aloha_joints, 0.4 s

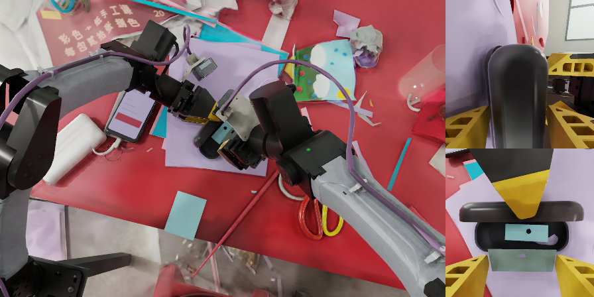R joints 42 117 82 -22 -12 -18, 352 14 73, 27 52 -81, 89 -45 1, 59. L joints -17 135 90 -33 71 -8, 385 69 51, -21 -93 -32, -15 -29 94, 50. Camera 147 9 736, 25 4 -97, 21 -98 2
[-0.295, 2.359, 1.572, -0.568, 1.239, -0.141, 0.53, 0.733, 2.037, 1.439, -0.385, -0.211, -0.310, 0.63]

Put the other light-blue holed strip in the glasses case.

[-0.295, 2.359, 1.572, -0.568, 1.239, -0.141, 0.49, 0.746, 2.103, 1.493, -0.371, -0.200, -0.299, 0.58]
